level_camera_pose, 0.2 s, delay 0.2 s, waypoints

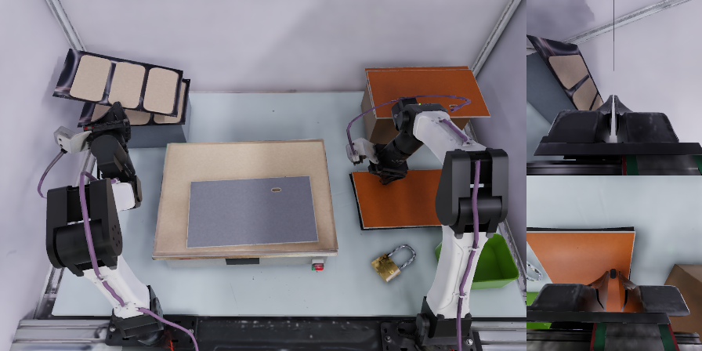R 306 895 560, -35 94 -1, -5 -1 100, 19. L -373 712 654, -42 -12 90, 30 -95 2, 2. Camera 937, -1 84 54, 100 2 0
R577724390465594499495499600019 L407678413458488590530405502002

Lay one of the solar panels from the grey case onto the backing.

R579711390466594499496499600018 L407678413457488590530405502000
